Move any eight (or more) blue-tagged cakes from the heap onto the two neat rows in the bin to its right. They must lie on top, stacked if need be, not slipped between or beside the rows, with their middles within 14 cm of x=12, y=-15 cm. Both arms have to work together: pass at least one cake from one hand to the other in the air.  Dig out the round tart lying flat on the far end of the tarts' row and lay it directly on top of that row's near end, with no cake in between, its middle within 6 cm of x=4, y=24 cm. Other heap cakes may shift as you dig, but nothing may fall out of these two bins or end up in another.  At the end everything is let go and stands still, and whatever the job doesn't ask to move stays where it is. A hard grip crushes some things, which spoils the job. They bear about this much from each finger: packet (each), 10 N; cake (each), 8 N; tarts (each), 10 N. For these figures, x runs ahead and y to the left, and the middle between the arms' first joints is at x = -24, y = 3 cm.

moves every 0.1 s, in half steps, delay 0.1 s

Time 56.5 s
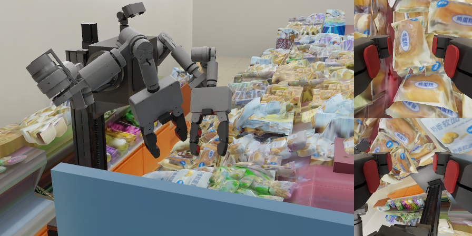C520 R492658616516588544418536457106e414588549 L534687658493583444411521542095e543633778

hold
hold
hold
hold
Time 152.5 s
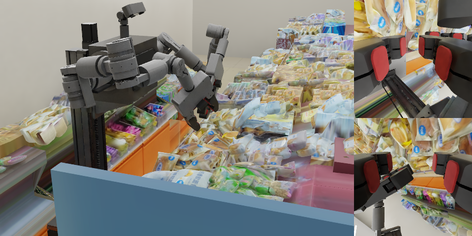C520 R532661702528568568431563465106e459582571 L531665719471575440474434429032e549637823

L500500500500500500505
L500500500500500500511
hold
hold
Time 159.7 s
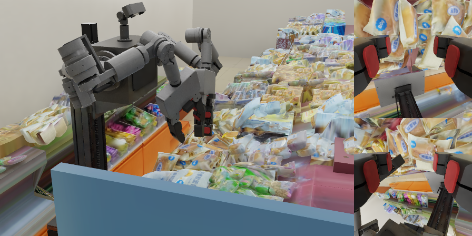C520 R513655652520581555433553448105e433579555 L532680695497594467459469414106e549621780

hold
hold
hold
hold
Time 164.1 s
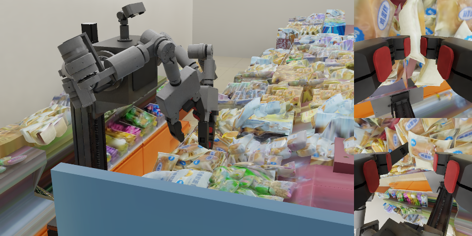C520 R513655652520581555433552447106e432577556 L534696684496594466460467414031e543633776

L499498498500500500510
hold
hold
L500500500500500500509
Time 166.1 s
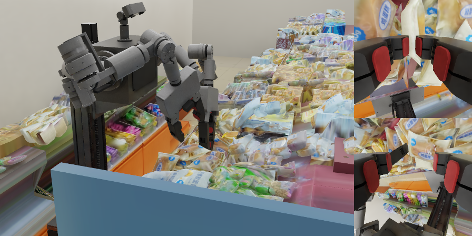C520 R513654652520581555433552447106e432577556 L535696685496594467460468414042e543633776

hold
hold
L500500500500500500507
L500500500500500500508
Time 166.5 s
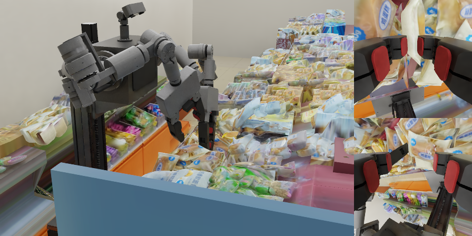C520 R513654652520581555433552447106e432577556 L535696685496594467460468414043e543633776

hold
hold
L500500500500500500508
hold
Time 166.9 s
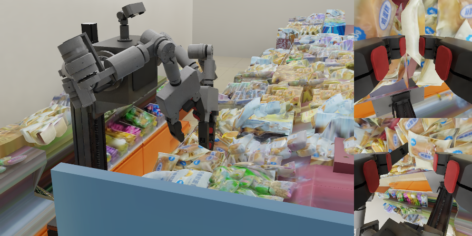C520 R513654652520581555433552447106e432577556 L535696685496594467460468414042e543633776

hold
hold
L500500500500500500509
hold
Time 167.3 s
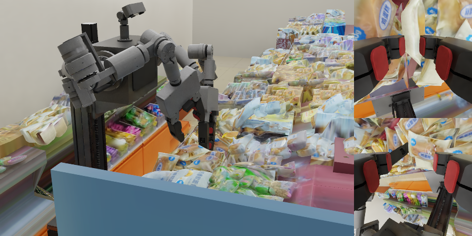C520 R513654652520581555433552447106e432577556 L535696685496594467460468414040e543633776

hold
L500500500500500500508
L500500500500500500506
hold
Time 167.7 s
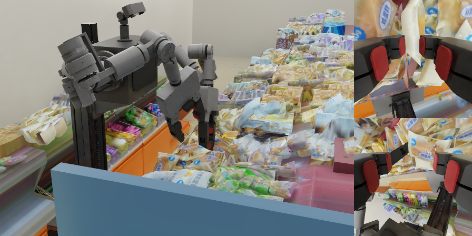C520 R513654652520581555433552447106e432577556 L535696685496594467460468414034e543633776

hold
L500500500500500500511
hold
hold
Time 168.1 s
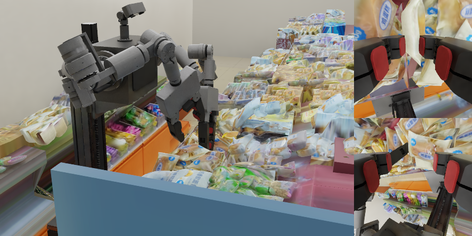C520 R513654652520581555433552447106e432577556 L535696685497594467460468414030e543633776

L500500500500500500507
L500500500500500500508
hold
hold
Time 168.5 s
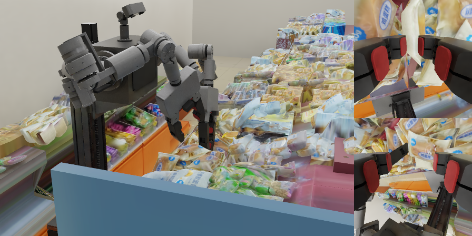C520 R513654652520581555433552447106e432577556 L535697685497594467460468414027e543633776

L500500500500500500509
hold
hold
L500500500500500500506
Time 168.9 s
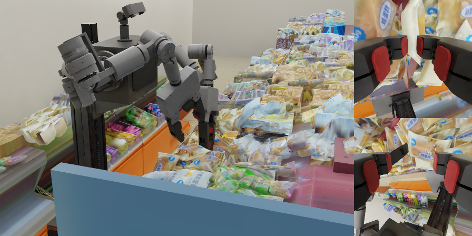C520 R513654652520581555433552447106e432577556 L535696685496594467460468414030e543633776

L500500500500500500509
hold
hold
L500500500500500500508
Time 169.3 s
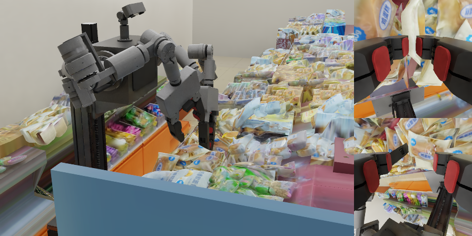C520 R513654652520581555433552447106e432577556 L535696685497594467460468414040e543633776

L500500500500500500505
hold
L500500500500500500505
L500500500500500500513
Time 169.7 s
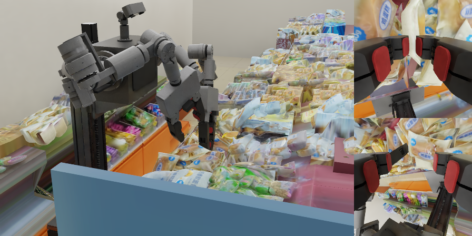C520 R513654652520581555433552447106e432577556 L535696685496594467460468414034e543633776

hold
hold
L500500500500500500514
hold
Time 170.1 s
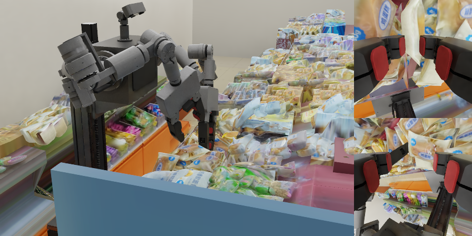C520 R513654652520581555433552447106e432577556 L535696685496594467460468414040e543633776

hold
L500500500500500500512
hold
hold
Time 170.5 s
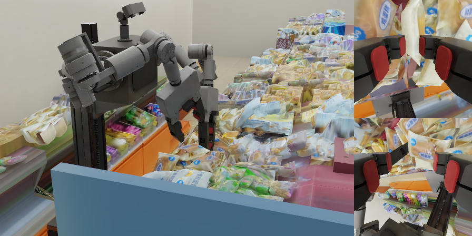C520 R513654652520581555433552447106e432577556 L535696685496594467460468414027e543633776

L500500500500500500507
L500500500500500500506
hold
L500500500500500500505
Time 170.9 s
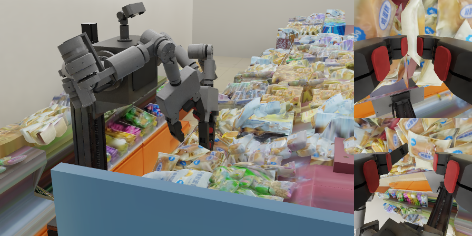C520 R513654652520581555433552447106e432577556 L535696685496594467460468414033e543633776

L500500500500500500508
hold
hold
L500500500500500500507
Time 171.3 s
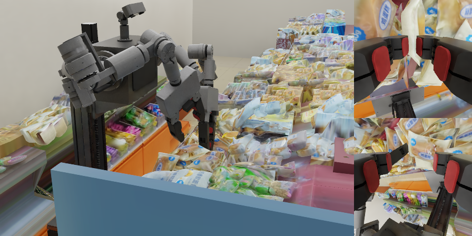C520 R513654652520581555433552447106e432577556 L535696685496594467460468414040e543633776

L500500500500500500505
hold
hold
L500500500500500500508
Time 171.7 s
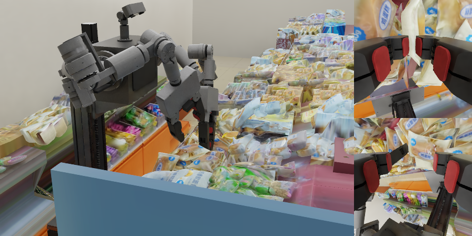C520 R513654652520581555433552447106e432577556 L535696685496594467460468414041e543633776

hold
hold
L500500500500500500508
L500500500500500500512
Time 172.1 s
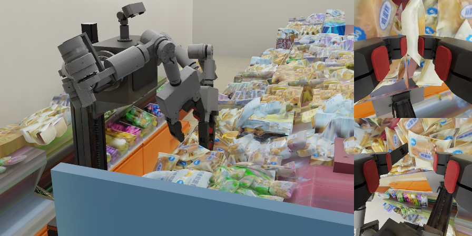C520 R513654652520581555433552447106e432577556 L535696685497594467460468414043e543633776

hold
L500500500500500500507
L500500500500500500512
hold
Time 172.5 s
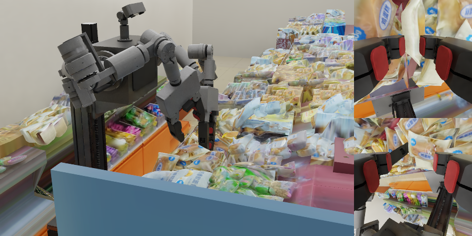C520 R513654652520581555433552447106e432577556 L535696685497594467460468414039e543633776

hold
L500500500500500500510
hold
hold
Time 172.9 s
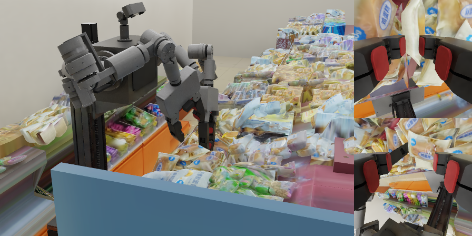C520 R513654652520581555433552447106e432577556 L535696685497594467460468414034e543633776

L500500500500500500507
hold
hold
hold
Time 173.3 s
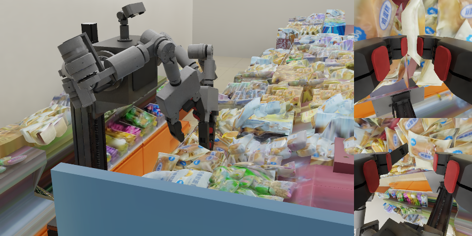C520 R513654652520581555433552447106e432577556 L535696685497594467460468414030e543633776

L500500500500500500509
hold
hold
L500500500500500500508
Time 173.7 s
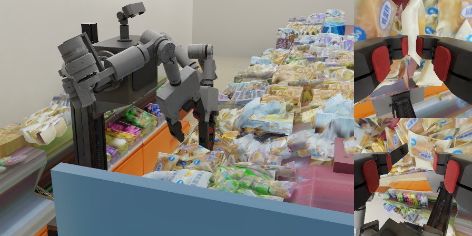C520 R513654652520581555433552447106e432577556 L535697685497594467460468414035e543633776

L500500500500500500507
hold
hold
L500500500500500500508
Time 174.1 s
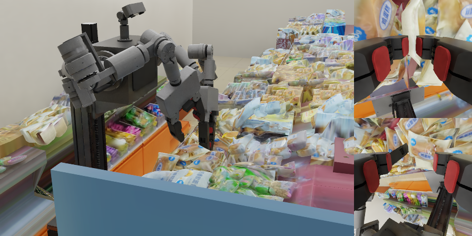C520 R513654652520581555433552447106e432577556 L535697685497594467460468414038e543633776

L500500500500500500506
hold
L500500500500500500506
L500500500500500500509
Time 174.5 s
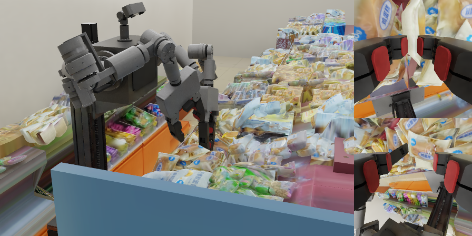C520 R513654652520581555433552447106e432577556 L535697685497594467460468414043e543633776

hold
hold
L500500500500500500506
hold
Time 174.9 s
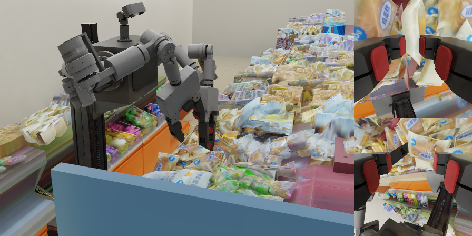C520 R513654652520581555433552447106e432577556 L535697685497594467460468414043e543633776

hold
L500500500500500500506
L500500500500500500508
hold
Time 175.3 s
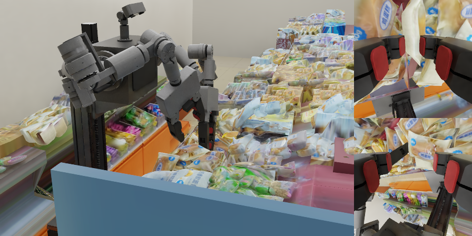C520 R513654652520581555433552447106e432577556 L535697685497594467460468414040e543633776

hold
L500500500500500500508
hold
hold
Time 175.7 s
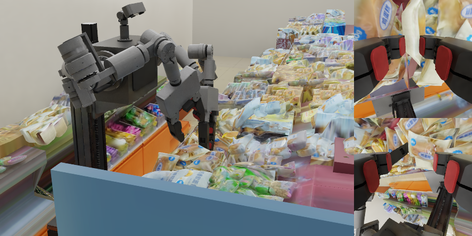C520 R513654652520581555433552447106e432577556 L535697685497594467460468414031e543633776

L500500500500500500505
L500500500500500500508
hold
hold
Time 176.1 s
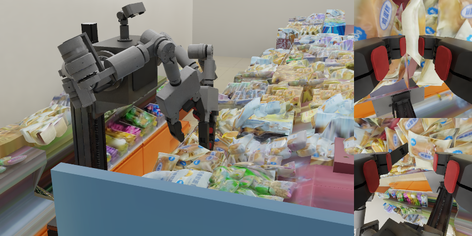C520 R513654652520581555433552447106e432577556 L535697685497594467460468414026e543633776

L500500500500500500513
hold
hold
L500500500500500500508
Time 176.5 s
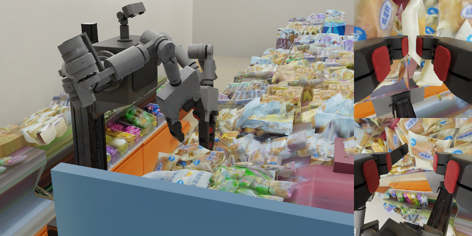C520 R513654652520581555433552447106e432577556 L535697685497594467460468414038e543633776

L500500500500500500506
hold
hold
L500500500500500500507
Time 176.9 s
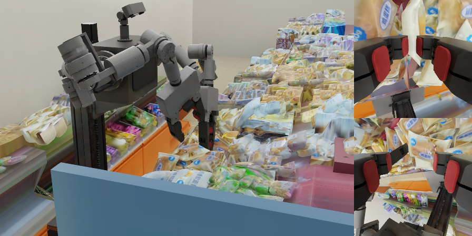C520 R513654652520581555433552447106e432577556 L535697685497594467460468414037e543633776

L500500500500500500506
hold
hold
L500500500500500500509
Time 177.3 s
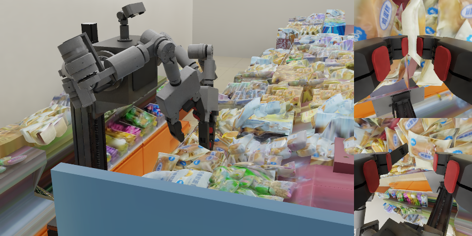C520 R513654652520581555433552447106e432577556 L535697685497594467460468414043e543633776

hold
hold
L500500500500500500511
L500500500500500500505
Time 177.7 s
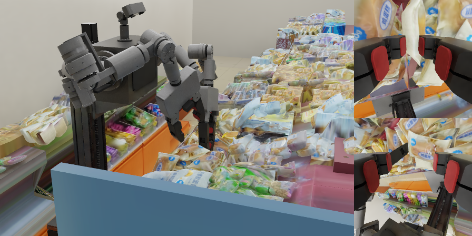C520 R513654652520581555433552447106e432577556 L535697685497594467460468414043e543633776

hold
L500500500500500500505
L500500500500500500510
hold
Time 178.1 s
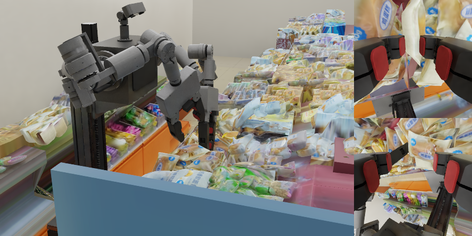C520 R513654652520581555433552447106e432577556 L535697685497594467460468414038e543633776

hold
L500500500500500500508
L500500500500500500506
hold
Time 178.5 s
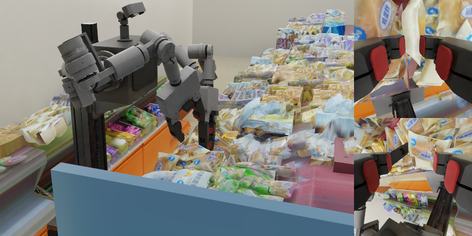C520 R513654652520581555433552447106e432577556 L535697685497594467460468414035e543633776

hold
L500500500500500500509
hold
hold
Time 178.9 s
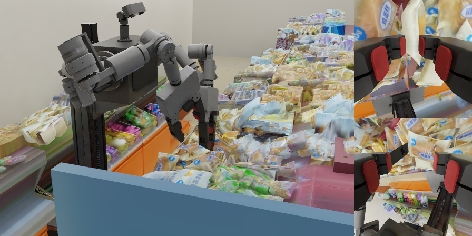C520 R513654652520581555433552447106e432577556 L535697685497594467460468414027e543633776

L500500500500500500508
L500500500500500500505
hold
hold
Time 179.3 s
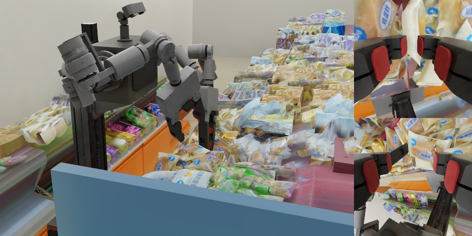C520 R513654652520581555433552447106e432577556 L535697685497594467460468414031e543633776

L500500500500500500511
hold
hold
L499484503500500500522
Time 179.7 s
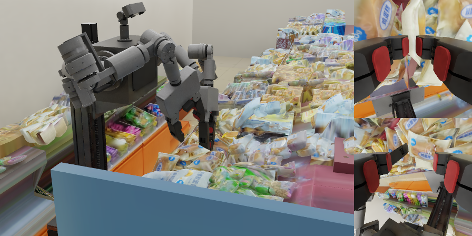C520 R513654652520581555433552447106e432577556 L535697685497594467460468414041e543632776

L500466504500500500519
L500460506
L500458504500500500509
L500462511
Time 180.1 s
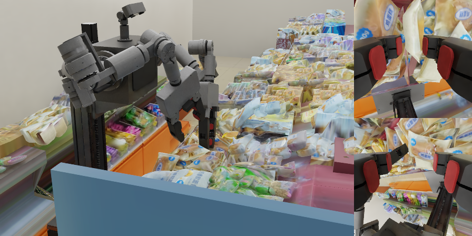C520 R513654652520581555433552447106e432577556 L535690687497595467459469414055e544628775

L502464516
L508450527500500500514
L509434537500500500512
L516440560500502504522
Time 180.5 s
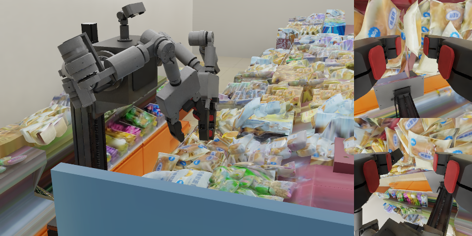C520 R513654652520581555433552447106e432577556 L536679692496594467459469414052e546623777

L523452579499502509529e532478557
L528462592500504511529e532486569
L531466600500504511528
L535474605500504511507
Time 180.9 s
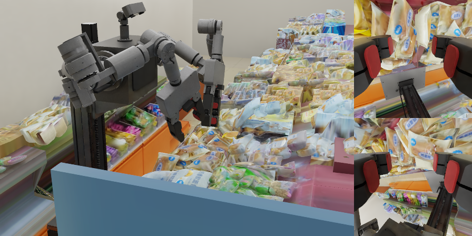C520 R513654652520581555433552447106e432577556 L540671708489594467460465415104e551620787

L537482610500506513500
L542488613500504513500
L541490611500504513500
L535490600500504511500e509482593
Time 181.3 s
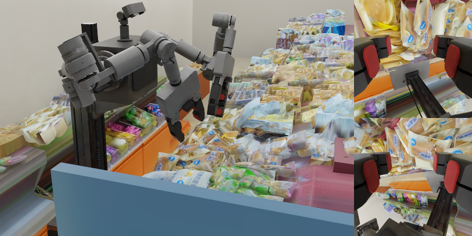C520 R513654652520581555433552447106e432577556 L550667734479592468459461417106e555618806

L533490590500504511500e506476590
L524492566498502507500
L517494545500500504500
L508498521
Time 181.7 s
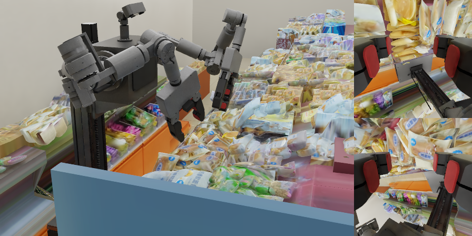C520 R513654652520581555433552447106e432577556 L555665748474591468460459418106e556615818

L502500506e500494513
Le500496511
hold
hold
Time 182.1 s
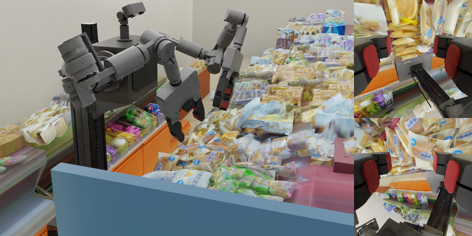C520 R513654652520581555433552447106e432577556 L556665749473591468460459418106e556614820

hold
L496506484499502496500
L494510468500504494500
L491514441500508489500
L487522419501510485500
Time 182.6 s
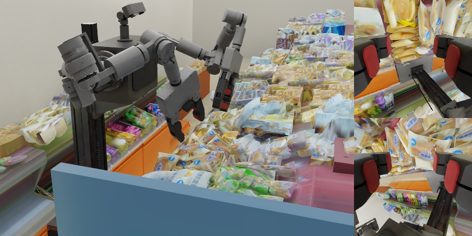C520 R513654652520581555433552447106e432577556 L555666743477592468456461419106e556615815

L484528399499512481500
L482532387501514478500
L482530387501514480500
L483530391499514481500
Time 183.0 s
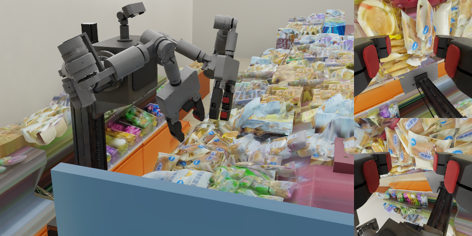C520 R513654652520581555433552447106e432577556 L551673720487595471443469424106e555617800

L486528411500512483500
L488526434501508485500e478520436
L492524456499504492500e479526455
L493526470
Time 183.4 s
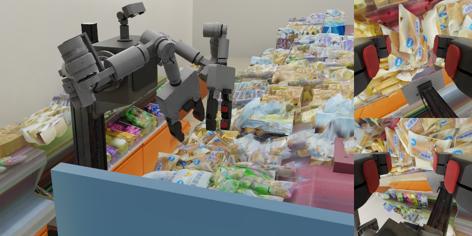C520 R513654652520581555433552447106e432577556 L548678704494596471435475429106e552619787

L497526482
L499526485
L497516492
L499504498
